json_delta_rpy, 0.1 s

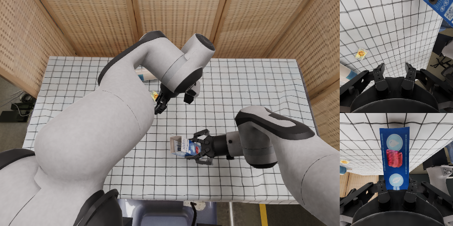R 393 -75 122, -10 88 -46, -99 -10 1, 50. L 550 62 172, -23 43 -87, -95 10 30, 57. Camera 255 -5 857, 36 2 -93, 8 -100 1

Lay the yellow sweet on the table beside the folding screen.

{"right": {"position": {"x": -0.1, "y": 0.4, "z": -0.1}, "rotation": {"roll": 1.7, "pitch": 0.2, "yaw": 0.1}, "grip": 0.12}, "left": {"position": {"x": 11.7, "y": 1.5, "z": -6.7}, "rotation": {"roll": -1.8, "pitch": -0.8, "yaw": -2.8}}}
